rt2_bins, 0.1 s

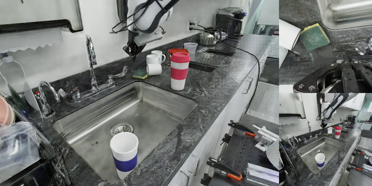R 708 -23 149, 31 -18 -93, 24 97 -10, 0. Camera 151 578 405, 57 -66 -49, -76 -65 -2

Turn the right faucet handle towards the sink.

0 135 127 120 128 128 128 254
